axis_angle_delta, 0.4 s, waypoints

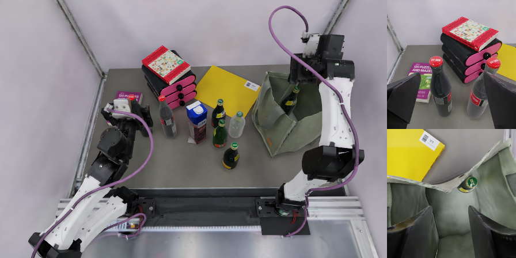R 412 -351 307, 72 2 -69, 4 -100 2, 52. L 280 244 327, 100 0 6, 0 -100 0, 85. Camera -172 13 959, 49 3 -87, 0 -100 -4

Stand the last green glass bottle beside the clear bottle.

right position: 3.1 -4.2 -7.4; rotation: 0.43 0.89 -0.14 2.9; gripper: 5.2
left position: 0.0 0.0 0.0; rotation: 0.93 0.37 0.04 0.1; gripper: 8.6
